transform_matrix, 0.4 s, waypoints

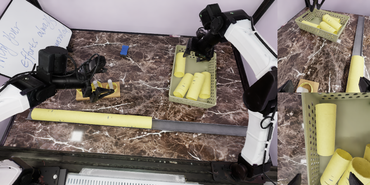R 472 -257 150, 19 19 -96, -21 -95 -23, 64. L 309 103 219, 27 -84 -47, -95 -31 1, 90. Camera 0 5 724, 45 -3 -89, -2 -100 2
right matrix: 0.958 -0.212 0.194 0.472 -0.248 -0.951 0.187 -0.257 0.145 -0.227 -0.963 0.150; gripper: 0.064
left matrix: 0.155 -0.951 0.268 0.309 -0.443 -0.309 -0.841 0.103 0.883 0.012 -0.469 0.219; gripper: 0.090

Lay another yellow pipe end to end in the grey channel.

right matrix: 0.955 -0.208 0.209 0.503 -0.248 -0.951 0.185 -0.247 0.161 -0.228 -0.960 0.055; gripper: 0.060
left gripper: 0.091
